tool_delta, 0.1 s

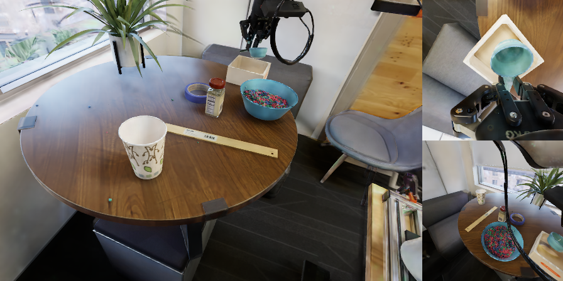R 172 267 816, -6 98 18, -93 1 -37, 24. Camera 390, 7 66 74, 100 -10 0

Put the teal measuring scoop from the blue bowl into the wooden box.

R503500501500500500476
